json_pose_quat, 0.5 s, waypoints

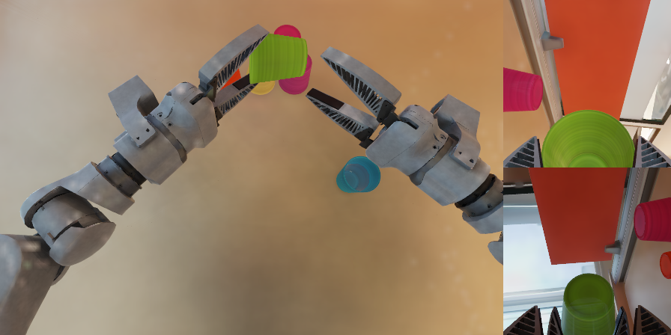R 516 -68 259, 70 71 -8, -11 0 -99, 80. L 556 31 253, 70 -71 -8, 11 0 99, 83. Camera 298 61 626, 23 -5 -97, -4 -100 4
{"right": {"position": [0.516, -0.068, 0.259], "rotation": [0.637, -0.668, 0.305, -0.235], "gripper": 0.080}, "left": {"position": [0.556, 0.031, 0.253], "rotation": [0.639, 0.667, 0.305, 0.234], "gripper": 0.083}}

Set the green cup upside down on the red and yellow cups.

{"right": {"position": [0.549, -0.032, 0.254], "rotation": [0.637, -0.667, 0.306, -0.235]}, "left": {"position": [0.555, 0.030, 0.254], "rotation": [0.640, 0.666, 0.304, 0.233], "gripper": 0.077}}
